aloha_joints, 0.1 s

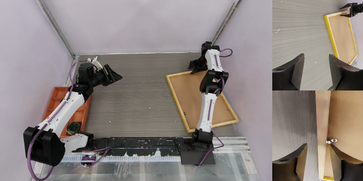R joints -13 154 147 -73 -1 67, 531 -392 28, 17 -2 -99, -97 -18 -16, 42. L joints -13 70 51 -9 25 -38, 332 136 230, 69 -59 -42, -17 -69 70, 48. Camera -115 14 859, 50 2 -87, 0 -100 -2
[-0.233, 1.214, 0.889, -0.151, 0.434, -0.666, 0.54, -0.230, 2.694, 2.572, -1.277, -0.013, 1.161, 0.48]

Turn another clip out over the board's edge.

[-0.233, 1.214, 0.889, -0.151, 0.434, -0.666, 0.54, -0.247, 2.589, 2.539, -1.314, -0.014, 1.082, 0.51]
